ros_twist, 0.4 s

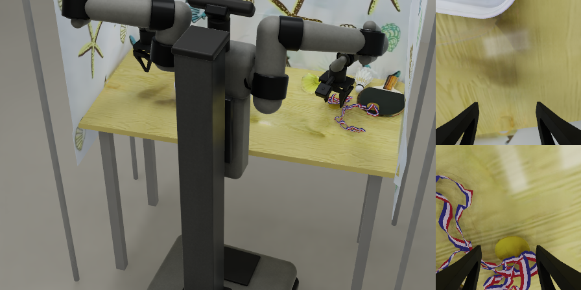R 438 -257 27, 1 -1 -100, 26 96 0, 53. L 285 337 130, 0 -1 -100, -100 9 -1, 55. Base. Camera -1504 -576 1332, 74 28 -61, 35 -94 0

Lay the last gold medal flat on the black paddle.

right_twist: {linear: {x: -0.005, y: 0.006, z: -0.002}, angular: {x: 0.00, y: 0.01, z: 0.02}}
right_gripper: {position: 0.054}
left_twist: {linear: {x: 0.000, y: 0.000, z: 0.000}, angular: {x: 0.00, y: 0.00, z: 0.00}}
left_gripper: {position: 0.056}
cmd_vel: {linear: {x: 0.000, y: 0.000}, angular: {z: 0.000}}
